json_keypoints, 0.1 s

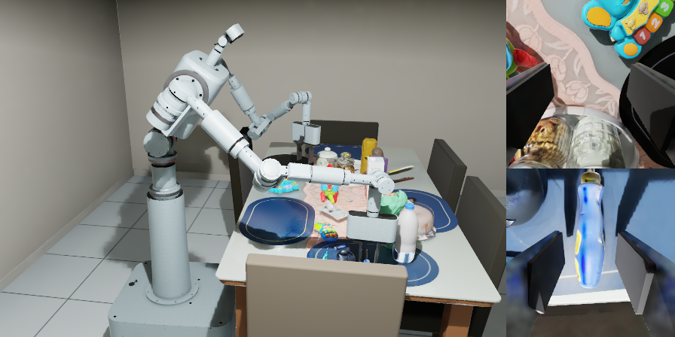R 782 -436 43, -1 0 -100, 99 -14 0, 44. L 581 303 152, 1 0 -100, -76 65 0, 62. Base. Camera 512 -1769 853, -8 94 -34, 100 9 0
{"right": {"points": [782.5, -436.3, 162.8, 750.4, -431.9, 42.9, 813.4, -441.0, 42.6]}, "left": {"points": [580.5, 302.5, 272.0, 550.0, 329.1, 151.8, 612.6, 275.9, 152.2]}, "base": [0.0, 0.0, 0.000]}

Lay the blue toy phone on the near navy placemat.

{"right": {"points": [783.1, -435.8, 211.5, 747.1, -431.8, 91.9, 816.8, -438.7, 91.2]}, "left": {"points": [580.5, 302.6, 272.1, 550.1, 329.2, 151.9, 612.6, 276.0, 152.3]}}
